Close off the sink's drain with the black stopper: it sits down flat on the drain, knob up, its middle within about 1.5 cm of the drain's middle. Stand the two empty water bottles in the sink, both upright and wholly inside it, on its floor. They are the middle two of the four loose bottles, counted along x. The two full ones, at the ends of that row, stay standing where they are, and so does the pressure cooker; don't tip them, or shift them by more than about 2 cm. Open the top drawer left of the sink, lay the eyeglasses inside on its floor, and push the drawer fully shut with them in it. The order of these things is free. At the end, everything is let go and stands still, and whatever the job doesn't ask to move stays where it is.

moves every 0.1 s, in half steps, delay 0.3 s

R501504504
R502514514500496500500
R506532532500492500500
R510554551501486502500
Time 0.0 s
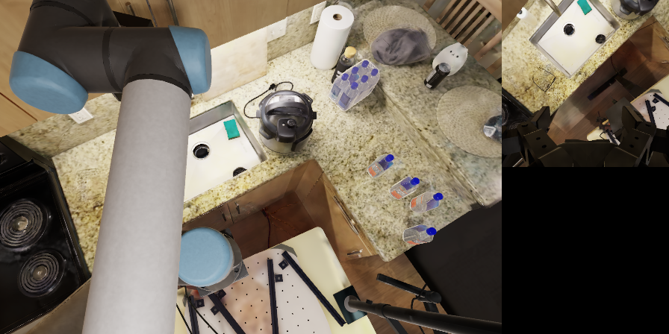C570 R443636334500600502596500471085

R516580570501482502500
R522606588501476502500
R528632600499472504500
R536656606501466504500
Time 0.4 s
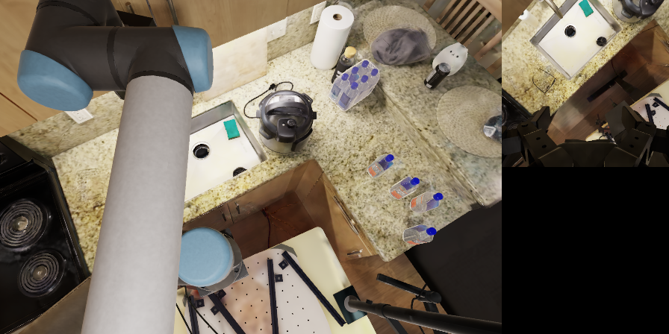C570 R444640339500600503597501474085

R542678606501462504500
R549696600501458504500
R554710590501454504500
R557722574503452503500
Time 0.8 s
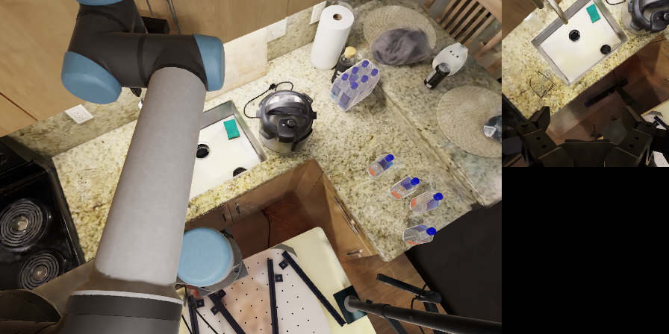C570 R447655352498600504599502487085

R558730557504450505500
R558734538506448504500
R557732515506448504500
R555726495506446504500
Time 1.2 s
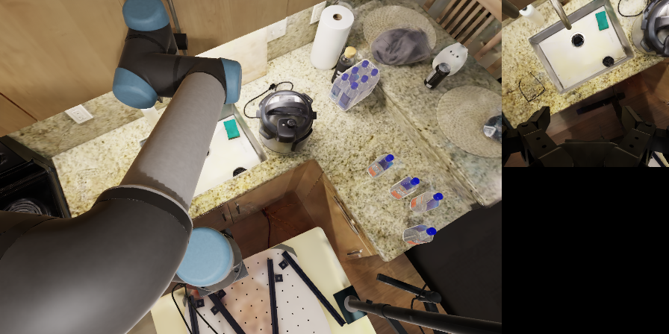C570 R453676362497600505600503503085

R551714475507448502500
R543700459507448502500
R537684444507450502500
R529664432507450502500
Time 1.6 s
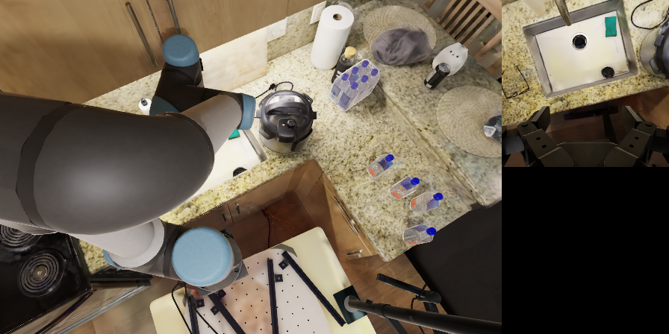C570 R461707366494600507596504528085

R522644424507454502500
R516624419506456500500
R510604421506460500500
R505586425506464500500
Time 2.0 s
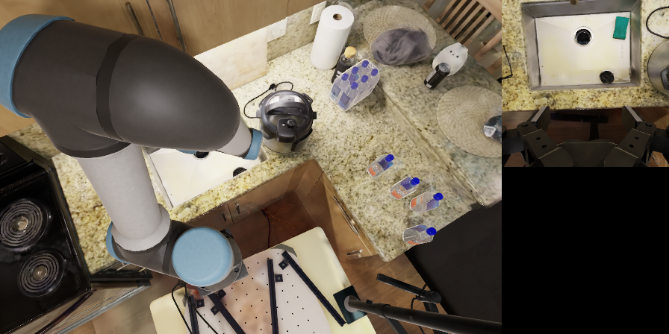C570 R466728360492599509588503548085

R503568430506468500500
R499554439506472500500
R498540448504478501500
R498528461502484499500
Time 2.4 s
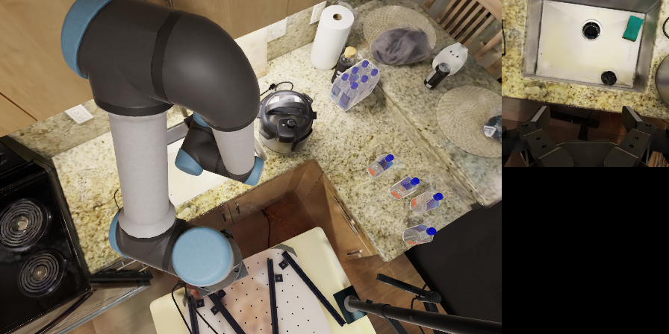C570 R467741352490599510579501561085

R497518472500490500500
R496510480
R498506486
R497504490
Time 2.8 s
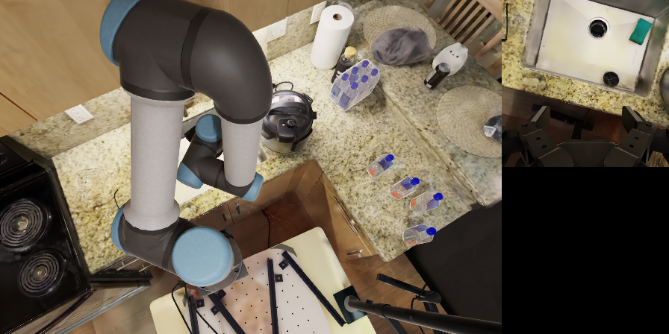C570 R467745347490599512573499568085

R498502492
R498502492
R498502494
hold
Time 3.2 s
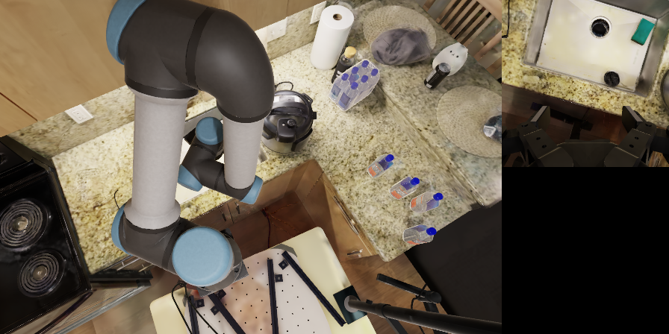C570 R467746346490599512572499569085

hold
hold
hold
hold
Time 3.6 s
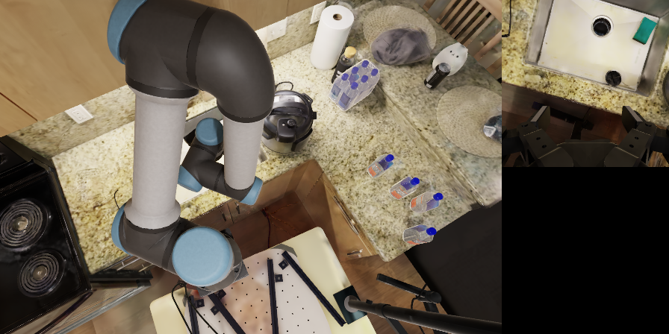C570 R467746345489599511572500569085

R504504507
R512520524500504500500
R523548547497508499500
R539582576493514498500
R553620601491518497500
R563660618488522495500
R567698630486526494500
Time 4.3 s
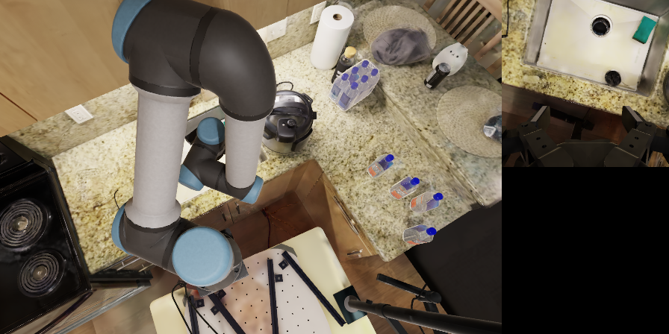C570 R468749348490599510574501568085

R569732631483530493500
R551688601487524494500
R549710594487526492500
R543730583487526492500
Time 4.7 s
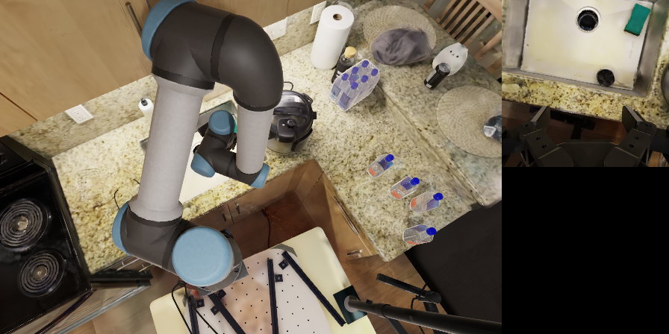C570 R476769363492600506580503560085

R541762577484530490500
R530712555487522494500
R526724542487524492500
R519728527489524491500
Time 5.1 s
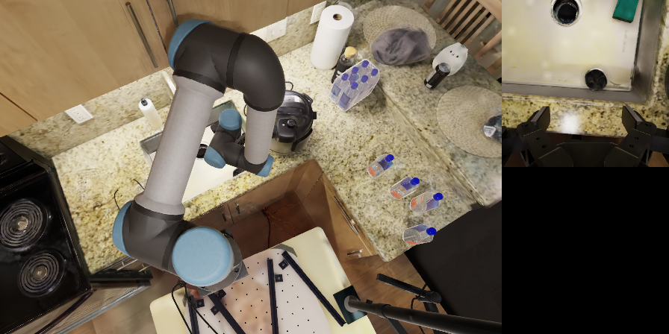C570 R482795374496600501586503550085

R516738516489524491500
R510736505488524489500
R506716494491522490500
R502680487491518492500
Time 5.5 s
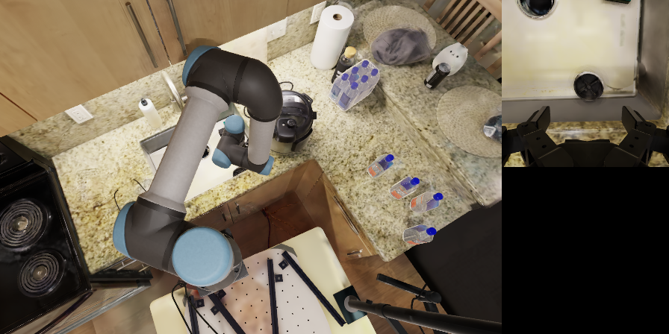C570 R486822379499600496591503541085

R500634485494514494500
R498586488496510495500
R498550492497506497500
R497526497
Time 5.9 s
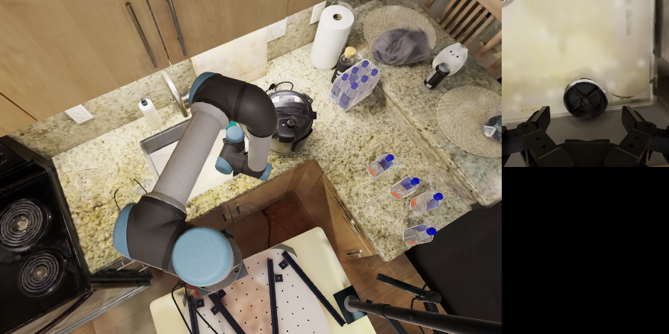C570 R487847379502600492595501533085

R498512501
R498506501
hold
hold
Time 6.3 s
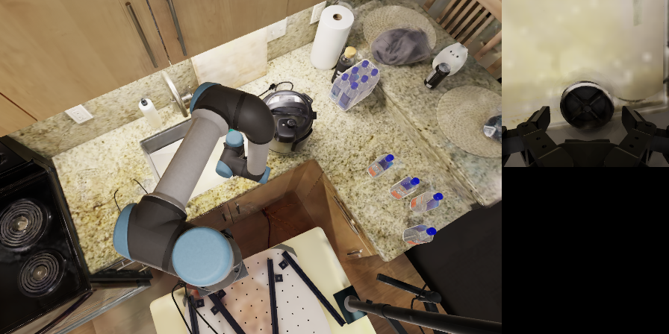C570 R487853377503600491595500530085

hold
hold
hold
hold
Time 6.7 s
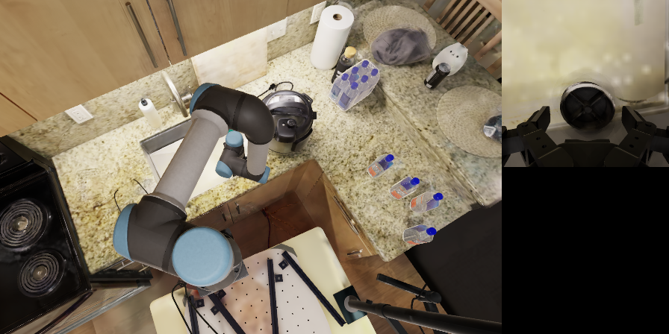C570 R486853378503600491595500530085

R502502499500500500460
R501502497500500500460
R503504497500500500460
R503504497
R505506496500500500466
R505506496500500500480
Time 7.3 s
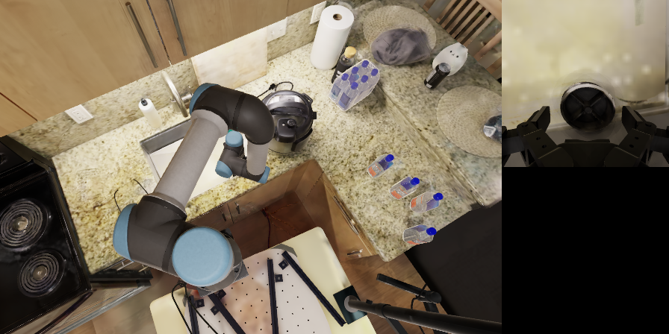C570 R486854377503599490595500530072

R505504496502500499493
R505504496502500499493
R507504496
R507506496
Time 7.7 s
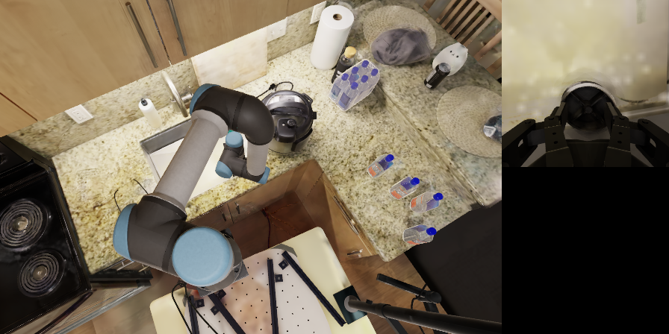C570 R486854377503599490595500530042

R506506494
R506506494
R507506496
R505504496
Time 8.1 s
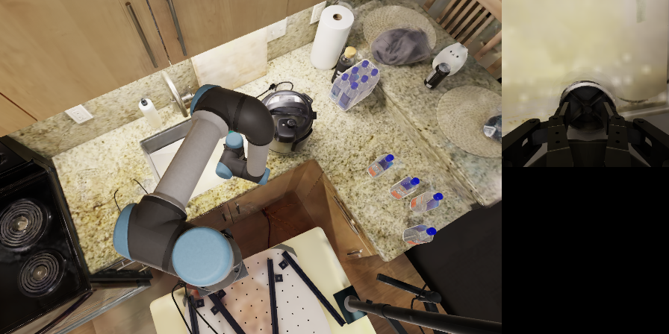C570 R487855376503600491595500530038

R506504498
R505504496
R507506496
R507506496
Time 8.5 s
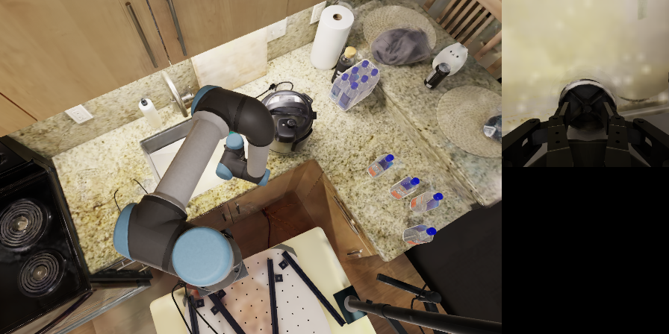C570 R487855376503600491595500530038

R507506496
R507506496
R508504498
R506506498
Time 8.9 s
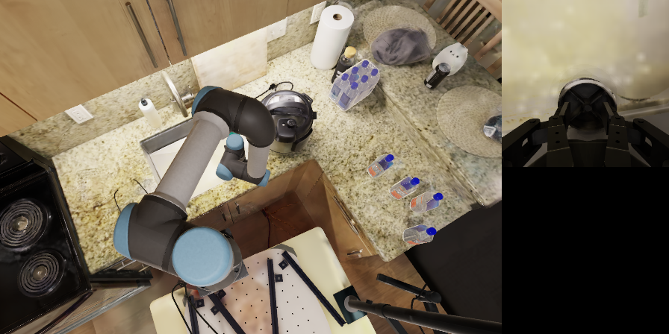C570 R487856375503600491595500530038

R506506500
R504506501
R504508501
R504506501
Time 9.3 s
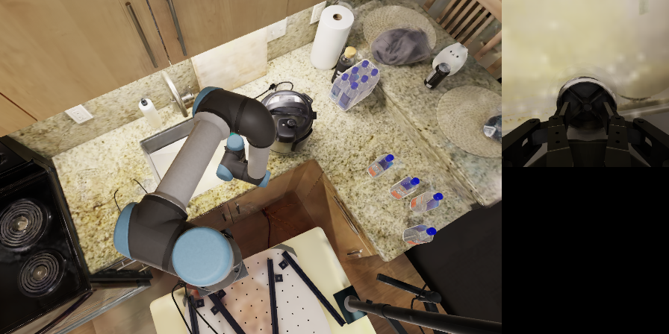C570 R488857375503600491595500530038

R504508501
R504508499
R502508499
R502508499
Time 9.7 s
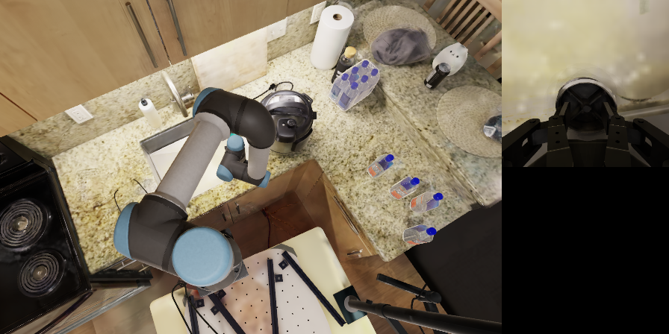C570 R488858375503600491595500530038

R502508499
R502508499
R502508499
R502506499
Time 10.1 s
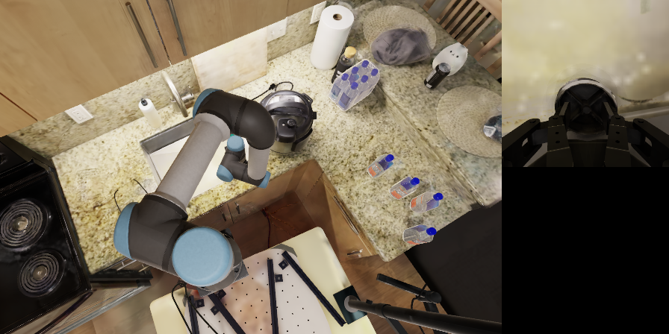C570 R488859375503600491595500530038

R502506499
R502506499
R502506499
R502506499
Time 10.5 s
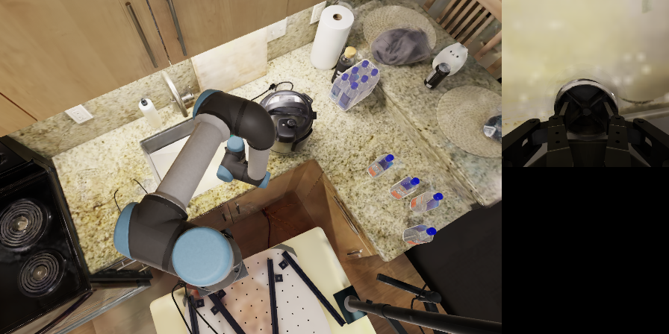C570 R488859375503600491595500530038

R502506499
R502504499
hold
hold
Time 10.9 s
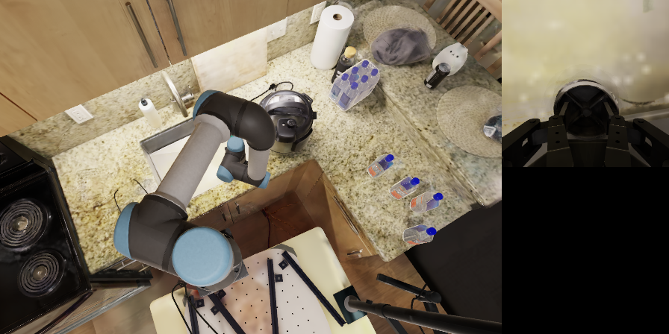C570 R488860375503600491595500530038

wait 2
R503500501500500500462
R503500501500500500462
R502500499500500500462
hold
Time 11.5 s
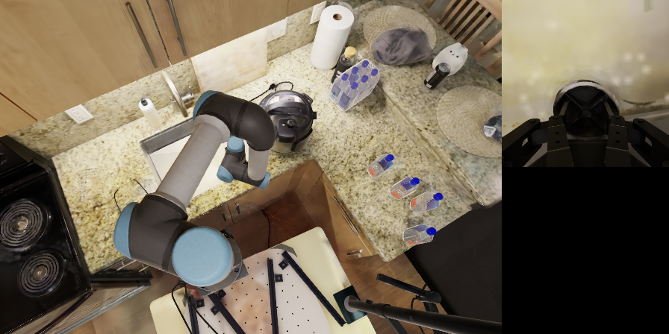C570 R488860375503600491595500530038

R500500500500500500473
R500500500500500500475
R500500500500500500475
R500500500500500500475
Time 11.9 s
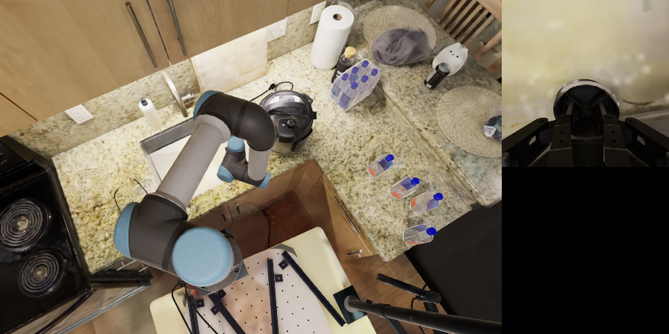C570 R488860375503600491595500530025

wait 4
R493484511
R486468523
R488468523
R490472520
R492480515
R495488510
R496492508
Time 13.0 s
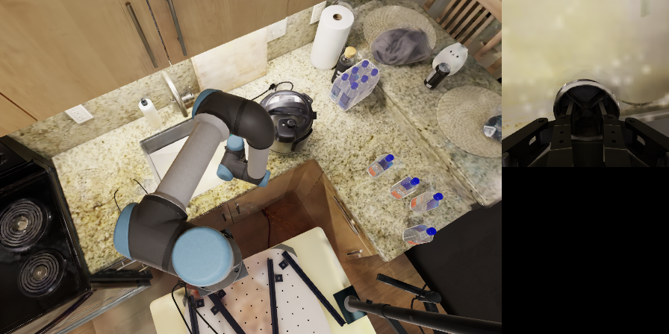C570 R487858377503600491595500530025

R497494505
R499496504
hold
hold
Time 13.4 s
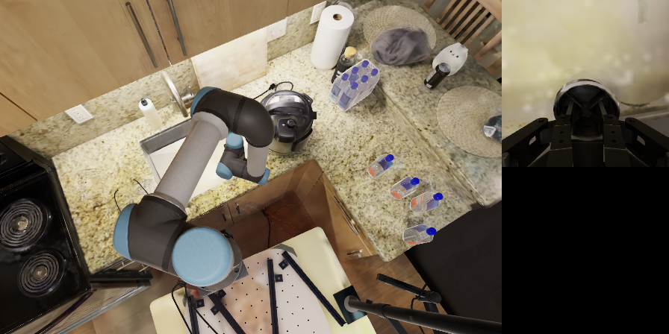C570 R487857378503600491595500530025

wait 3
R482506516
R434512563503500501490
R360516620
R277514668507500502490
R298510644
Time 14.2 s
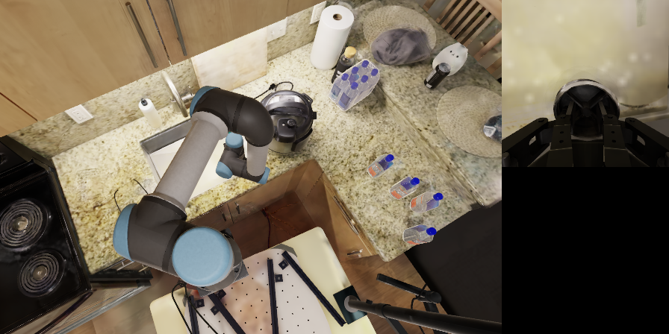C570 R486856379503600491595500530025

R249502648505500503490
R308498602
R288492591503500503490
R312490569
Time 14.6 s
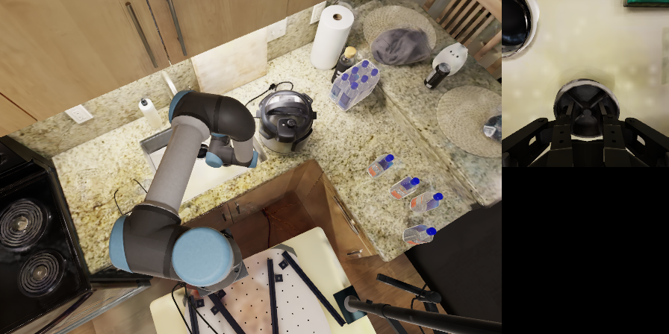C570 R463858398503600494595499530025

R358492548
R406496528
R447500513
R473504502
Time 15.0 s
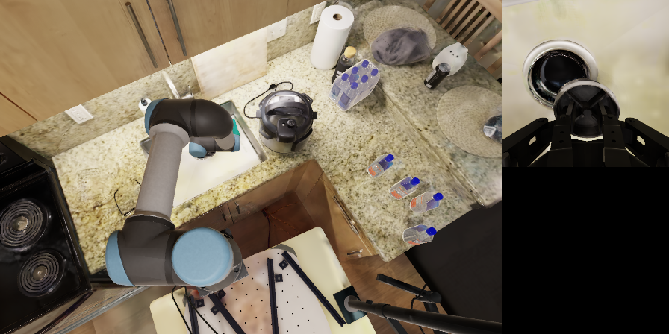C570 R442856408502600495595500530025

R487504498
R495504497
R501504496
R503502497
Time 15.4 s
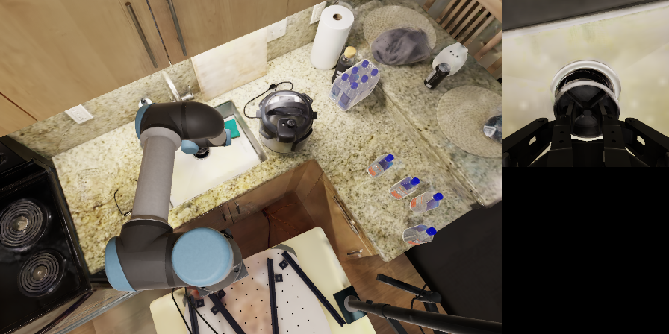C570 R433856411501600495595500530025

R506502498
R504500499
R504500501
R504500501
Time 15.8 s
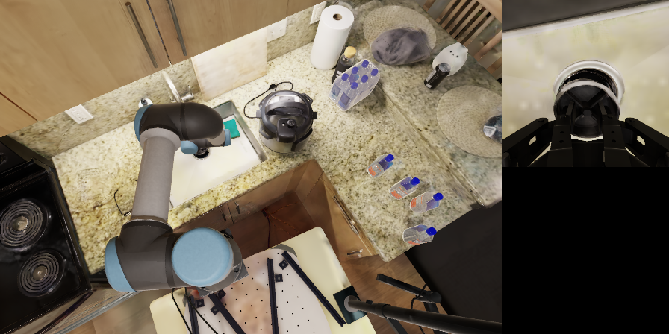C570 R433856410501600495595500530025

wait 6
R500510500
R500522500
R498524501
R498524501
R499518503500500500514
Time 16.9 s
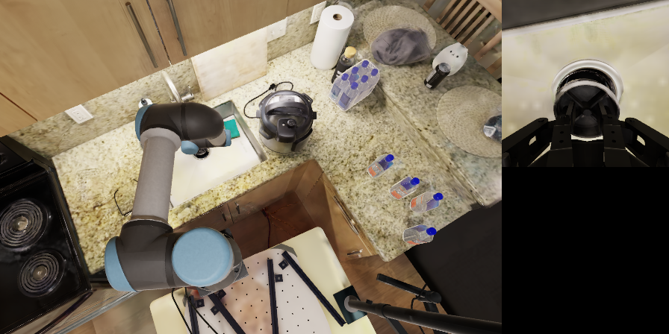C570 R433857410501600495595500530025

R499510503500500500513
R499506503500500500513
R499502503500500500513
R499500503500500500510
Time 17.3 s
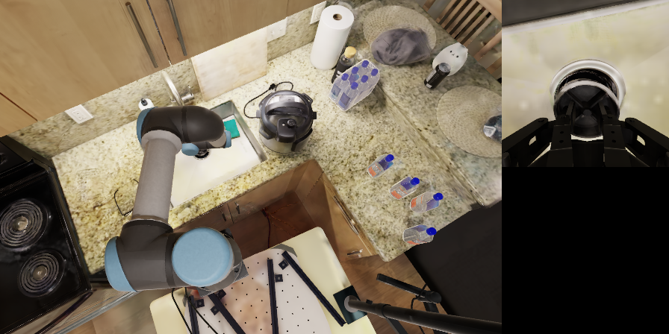C570 R433860410501600495595500530025

hold
R499484503
R498470501
R505470490502500499512
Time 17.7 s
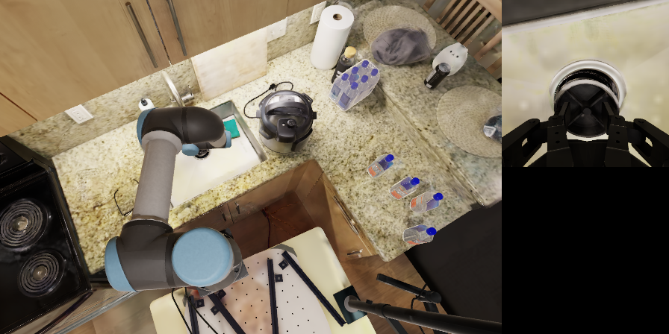C570 R433860410501600495595500530038

R511472482502500499512
R517478474502500499512
R521484468502500499512
R523488465
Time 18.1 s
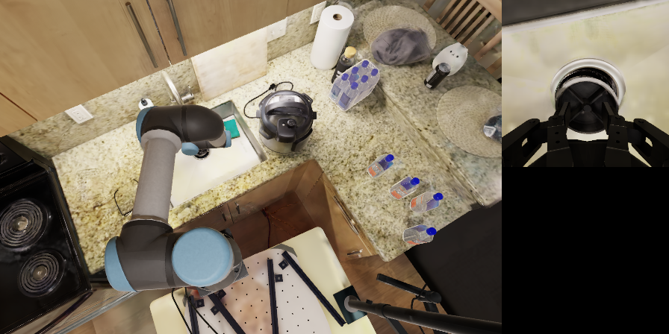C570 R433858409501600495595500530038

R524490463
R524490463
R524490463
R520490471
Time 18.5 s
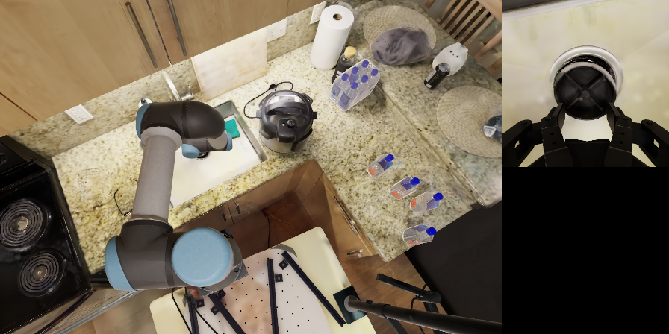C570 R435857405501600495595500530050

R532458462
R542424453
R556388440500500500505
R565360429500500500505
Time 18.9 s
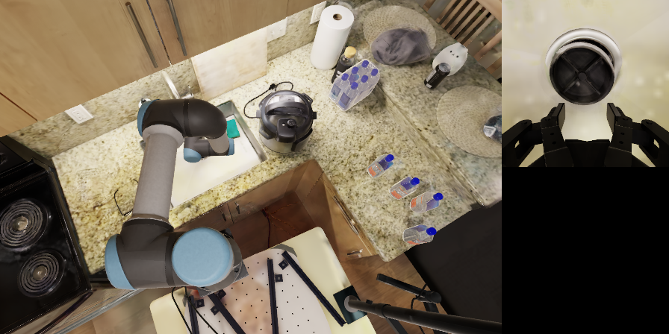C570 R438856400502600495595500530050

R553384443500500500507
R558376439502500499507
R564370437
R575356434504504501500
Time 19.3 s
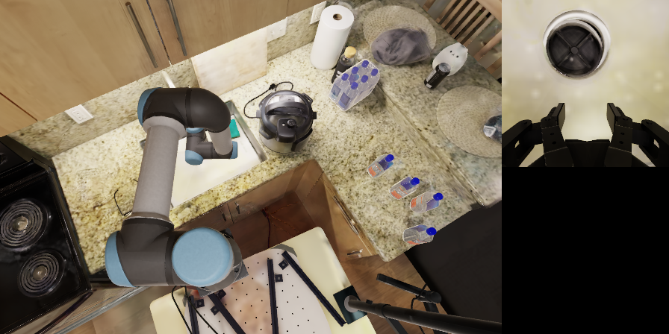C570 R445844392501600495595500530054

R561384449
R570378448504504501500
R579372452506508500500
R591360450506510500500
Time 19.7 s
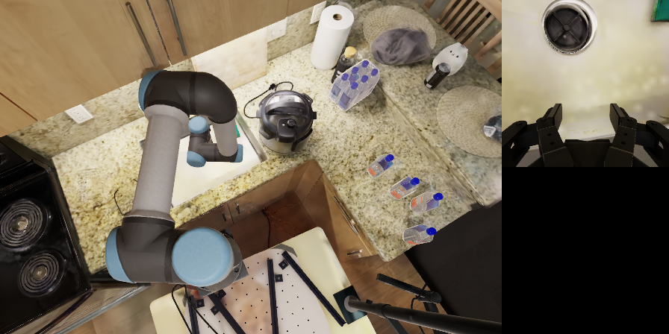C570 R452829384501600495596500530057

R574386462506508500500
R583382463509510501500
R591378464511512501500
R604366463511514503500
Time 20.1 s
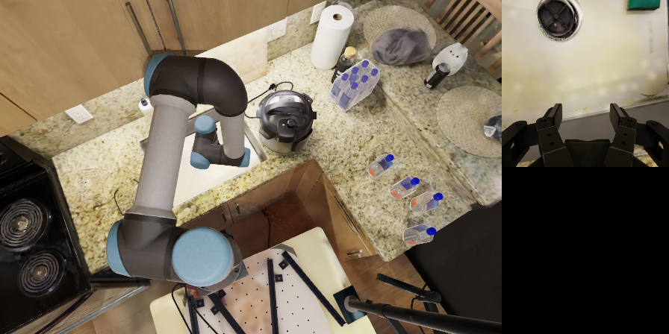C570 R462815378501600497596500527057

R585392471509512501500
R591386469511514501500
R595380468511514501500
R606366464513516500500
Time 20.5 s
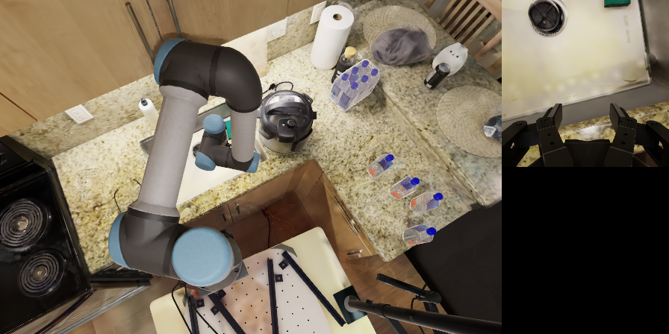C570 R471803375501600500597499522057

R585392471511514501500
R591386469511514501500
R594380466511514501500
R605368462511516503500
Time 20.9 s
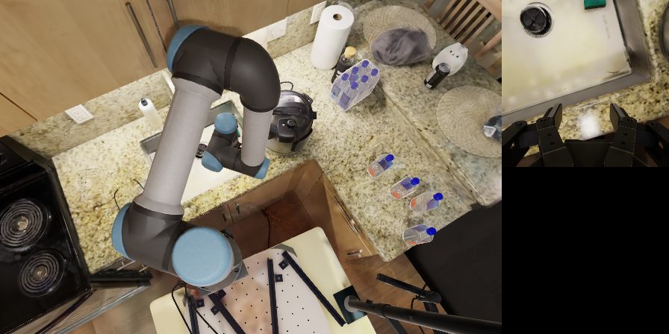C570 R484787370500600505599499516057

R584392469509514501500
R590386467511514501500
R594380466511514501500
R605368462511516501500
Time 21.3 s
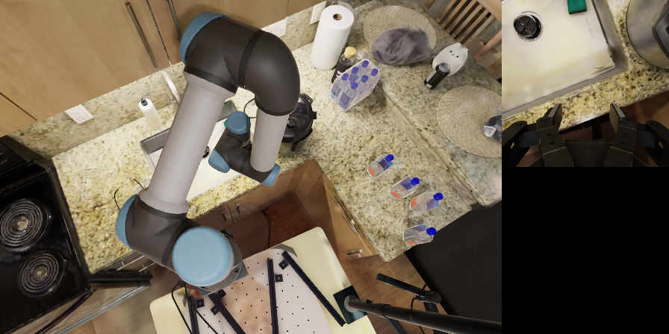C570 R495774366500600509600499510057

R611362458513516502500
R586392466509514501500
R584394467509514501500
R557424475506510500500
